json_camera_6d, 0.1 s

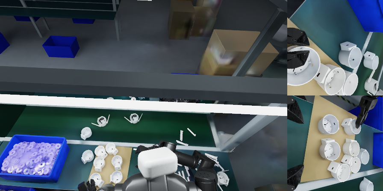R -69 504 1158, -68 50 54, -5 -76 64, 92. L -416 668 1159, -32 -10 94, 87 -42 25, 9. Camera 1383, 2 -63 -77
{"right": {"position": [-0.069, 0.504, 1.158], "rotation": [-0.736, -0.410, -0.540, -0.048, -0.763, 0.645], "gripper": 0.092}, "left": {"position": [-0.416, 0.668, 1.159], "rotation": [-0.368, -0.902, -0.223, 0.873, -0.418, 0.251], "gripper": 0.009}}

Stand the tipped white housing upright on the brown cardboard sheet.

{"right": {"position": [-0.069, 0.504, 1.158], "rotation": [-0.736, -0.411, -0.539, -0.047, -0.763, 0.645], "gripper": 0.092}, "left": {"position": [-0.414, 0.673, 1.162], "rotation": [-0.373, -0.903, -0.215, 0.873, -0.420, 0.247], "gripper": 0.000}}
